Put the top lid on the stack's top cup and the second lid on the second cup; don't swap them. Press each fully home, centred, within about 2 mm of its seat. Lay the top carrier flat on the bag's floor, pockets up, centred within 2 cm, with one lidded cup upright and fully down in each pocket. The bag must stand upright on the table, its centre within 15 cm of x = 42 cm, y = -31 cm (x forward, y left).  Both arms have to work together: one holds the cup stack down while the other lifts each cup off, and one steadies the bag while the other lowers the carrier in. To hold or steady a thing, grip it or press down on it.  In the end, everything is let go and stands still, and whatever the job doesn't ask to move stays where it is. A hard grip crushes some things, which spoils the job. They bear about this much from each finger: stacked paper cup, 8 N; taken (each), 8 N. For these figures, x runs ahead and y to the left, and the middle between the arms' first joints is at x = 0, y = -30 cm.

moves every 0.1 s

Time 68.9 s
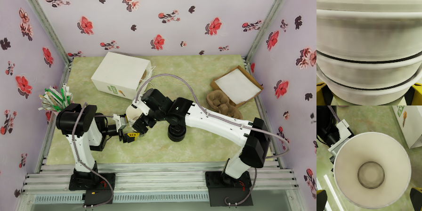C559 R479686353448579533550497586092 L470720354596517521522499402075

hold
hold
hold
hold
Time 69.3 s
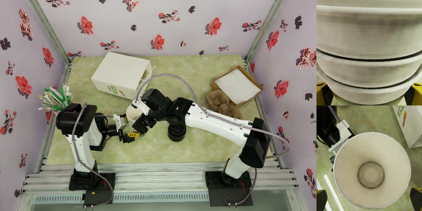C559 R479686353448579533550497586092 L470720353596518521522498402075

hold
hold
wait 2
L499499499
L498500497501501500500
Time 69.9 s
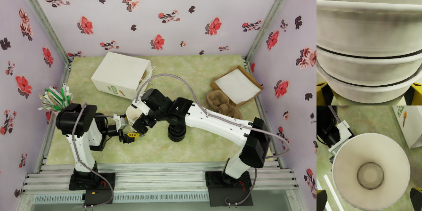C559 R479686353448579533550497586092 L470720353596518520521497402075

L497500497
L495500497
L493500498
L493499499
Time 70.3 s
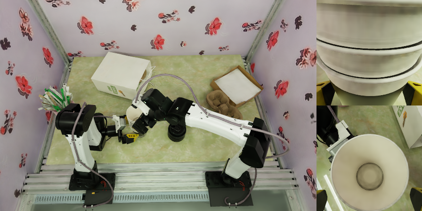C559 R479686353448579533550497586092 L469721352597517518519497402075

L493498500
L494496501501498500500
L495496502
L497496501
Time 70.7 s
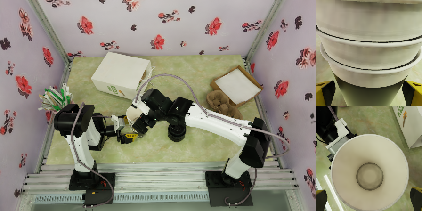C559 R479686353448579533550497586092 L468721352597517519520497402075

L498496501
L498496501
L498496501
L498496501
L498497500
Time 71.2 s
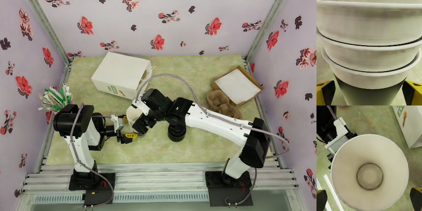C559 R479686353448579533550497586092 L467720352597517519520498402075

hold
hold
hold
hold
L500500501500499500506
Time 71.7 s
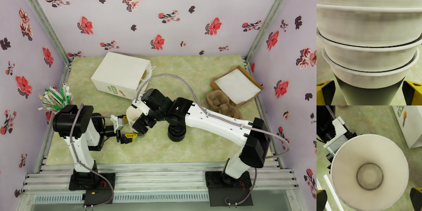C559 R479686353448579533550497586092 L467720352597517520520498402076

L500500501500500500506
hold
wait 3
L501499503501499500500
L502498505502498500500
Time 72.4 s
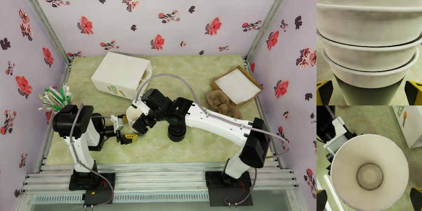C559 R479686353448579533550497586092 L467720352597517520520498402080

L504498504
L506500502
L507502500500499501500
L507505498498500501500
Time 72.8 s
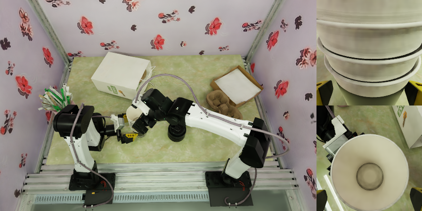C559 R479686353448579533550497586092 L468718353596516521521500402080

L505507498
L503507499
L503506499
L503506499
L503506499
L502506499
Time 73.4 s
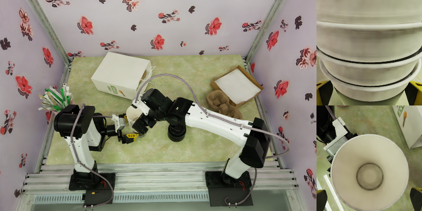C559 R479686353448579533550497586092 L469719352596517520521500402080

L501506499
L500504499
L500502499
hold
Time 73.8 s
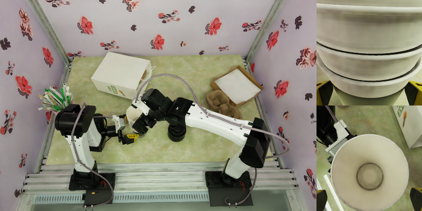C559 R479686353448579533550497586092 L469720352596518521522498402080

hold
hold
L500500500501500500495
L500500500500500500495
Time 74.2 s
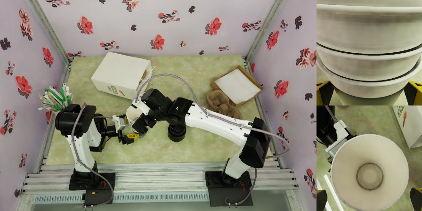C559 R479686353448579533550497586092 L469720352596518521522498402078

L500500500500500500495
L500500500500500500495
L500500500500500500495
hold
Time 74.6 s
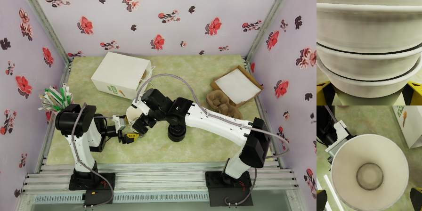C559 R479686353448579533550497586092 L469720352596518521522498402073

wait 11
L499501499500501500500
L498502497499502500500
L497502498
L495502497
L494502498
L493501499
L493500501499501500500
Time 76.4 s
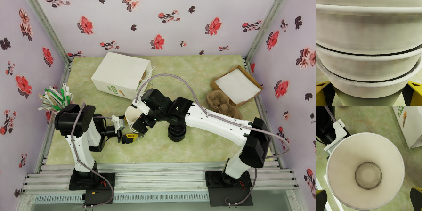C559 R479686353448579533550497586092 L468720352596517520520499402073

L492499502
L494500502
L495500502
L497500502
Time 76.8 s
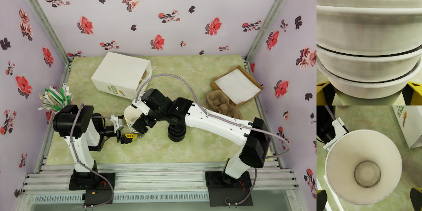C559 R479686353448579533550497586092 L467720352597517520520499402073

L497500502
L497500502
L497500502
L497500502
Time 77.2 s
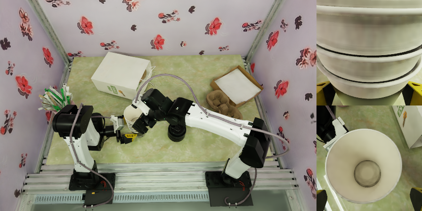C559 R479686353448579533550497586092 L467720352597517519520498402073

L498500501
hold
hold
hold
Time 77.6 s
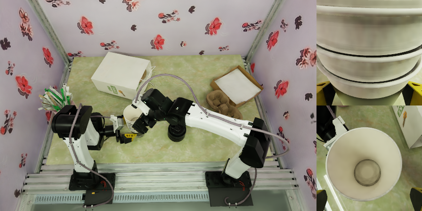C559 R479686353448579533550497586092 L467720352597518519520498402073

hold
R496500501
R491500502
R486500504501499500500
R483500505
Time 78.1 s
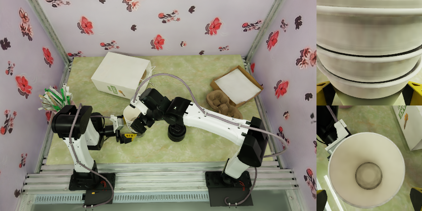C559 R477686353447578533550497587092 L467720352597518519520498402073

R487501505
R489500506
R490499506
R490499507
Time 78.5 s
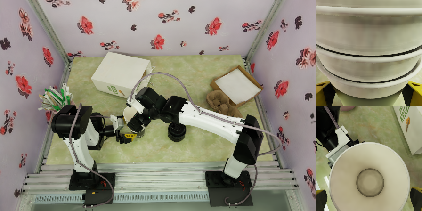C559 R473686354447578533549497587092 L467720352597518519520498402073

R492500506
R492502505
R492502505
R493502505
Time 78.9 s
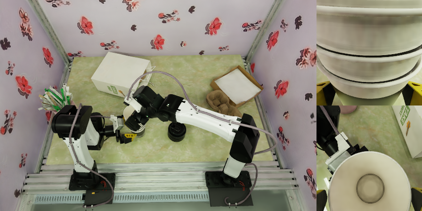C559 R471686356447578533549497587092 L467720352597518519520498402073

R495502503
R497501502
R498501502
R499502501
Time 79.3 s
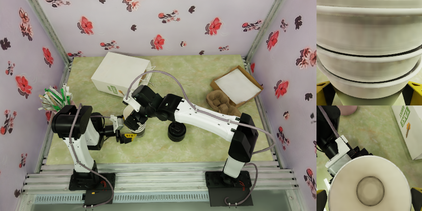C559 R470686356446578533549497587092 L467720352597518519520498402073

R499503501
R500503501
R500503501
R500502501
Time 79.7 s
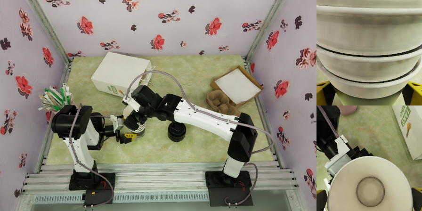C559 R470686356447578533549497587092 L467720352597518519520498402073

hold
hold
R502501500
R502501500
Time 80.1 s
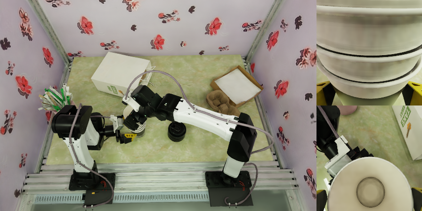C559 R469686356447578533549497587092 L467720352597518519520498402073

hold
hold
hold
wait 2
R500500500500500500495
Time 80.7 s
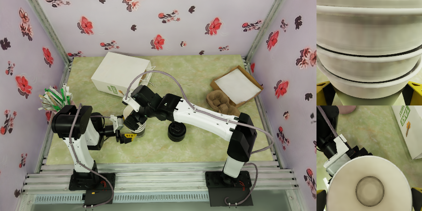C559 R470687357447578533549496587091 L467720352597518519520498402073

R500500500500500500495
hold
hold
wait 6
R500495500
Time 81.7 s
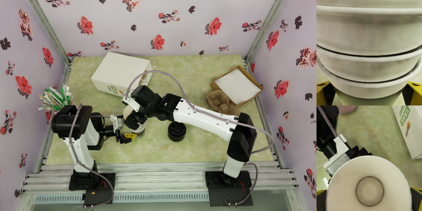C559 R470687357448578533549496587087 L467720352597518519520498402073

R500490500
R500477500
R500468500
R501456499
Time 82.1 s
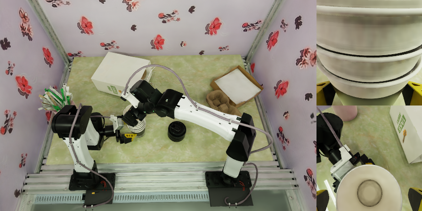C559 R469679357446577534550496587087 L467720352597518519520498402073

R503449498
R505454496498500497500
R508463495497500495500
R510488494496500493500
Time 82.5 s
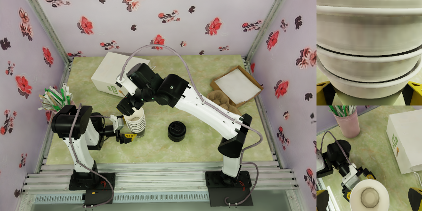C559 R467656358442573536550496587087 L467720352597518519520498402073

R510506495495500492500
R509517495495500492500
R505514497496500494500
R502508499498500497500
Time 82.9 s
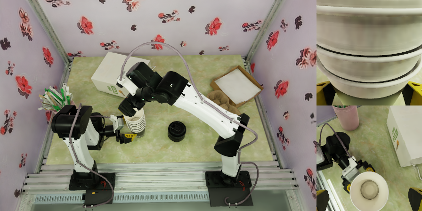C559 R469659357447578534549496587087 L467720352597518519520498402073

R501503499
hold
hold
hold
R500501500500500500505
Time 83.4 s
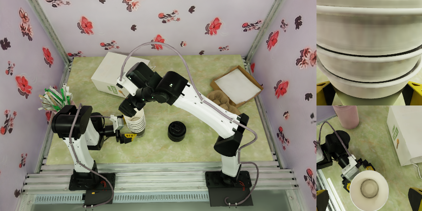C559 R469659357448578533549496587088 L467720352597518519520498402073

R500501500500500500505
hold
hold
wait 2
R501510499
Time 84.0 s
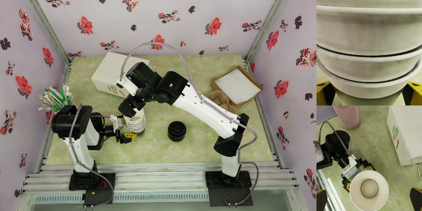C559 R469660357448579533549496587091 L467720352597518519520498402073

R503518498
R505527497
R504519498503500505500
R501500500505500509500
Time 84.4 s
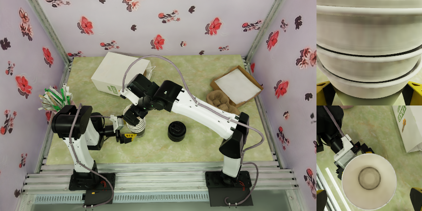C559 R473676355455585529549496587091 L467720352597518519520498402073

R498492502506500511500
R496492502506500511500
R498497501505500509500
R498498501504500508500
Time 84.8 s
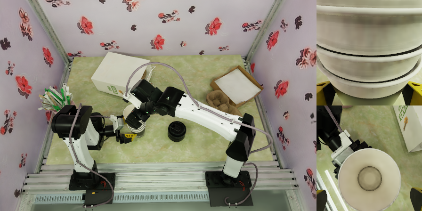C559 R473681354453583530549496587091 L467720352597518519520498402073

R497491502504500508500
R498489502504500508500
R498487502504500508500
R500489501504500507500
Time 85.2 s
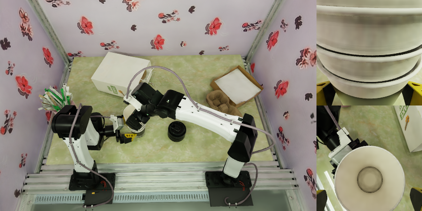C559 R473683354452582531549496587091 L467720352597518519520498402073

R500491501503500506500
R500492501503500506500
R500491501503500506500
R500489501503500506500
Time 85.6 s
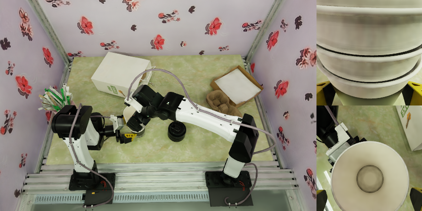C559 R474686354452582531549496587091 L467720352597518519520498402073

R499485501503500506500
R499483502503500506500
R499483501503500506500
R499483501503500506500
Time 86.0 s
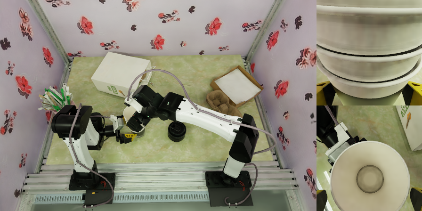C559 R473686354451582531549496587091 L467720352597518519520498402073

R499483501503500506500
R500485501503500505500
R500492501502500503500
hold
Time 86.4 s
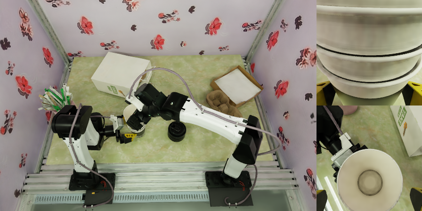C559 R473681354447578533549496587091 L467720352597518519520498402073

R500503501
R500504501
R500503501
R500502501
R500502501
R500502501
R500502501
R500502501
R500502500
R496503503500500501500
R492504505501500502500
R491507506
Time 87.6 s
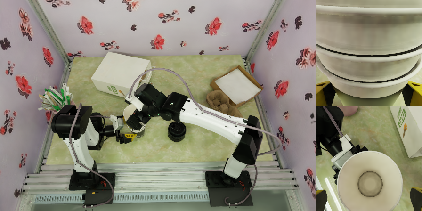C559 R473680354446577534549496587091 L467720352597518519520498402073

R490511505
R492515505499500499500
R493515504
R495515503
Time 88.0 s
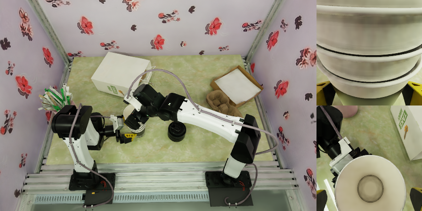C559 R471683355446577534549496587091 L467720352597518519520498402073

R495514503499499498500
R495514503
R496513502
R497510501
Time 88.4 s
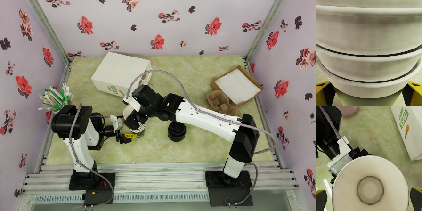C559 R470684356446577534549496587092 L467720352597518519520498402073

R497509501
R498509500
R498509500
R498508500
R499505500
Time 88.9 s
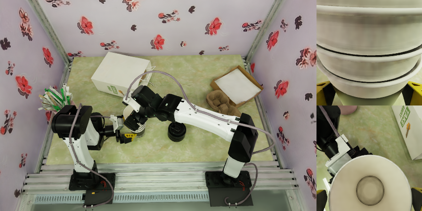C559 R470686356447578534549496587092 L467720352597518519520498402073

R499502500
hold
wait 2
R500499500499500500495
R500500500499500500495
